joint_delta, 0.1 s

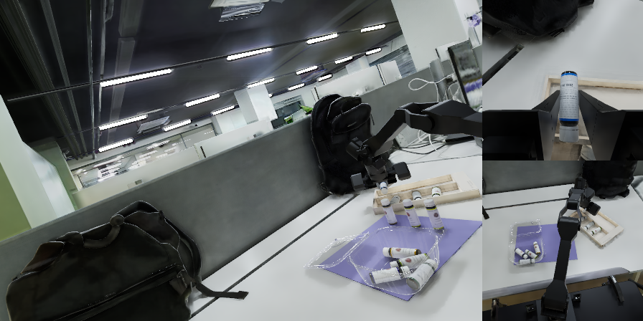R joints -23 158 132 -26 23 27, 574 -311 50, 37 -57 -73, -85 -53 -1, 20. Camera -24 583 398, 86 -51 -6, -49 -78 -38

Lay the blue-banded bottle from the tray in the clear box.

R500489492502500464495
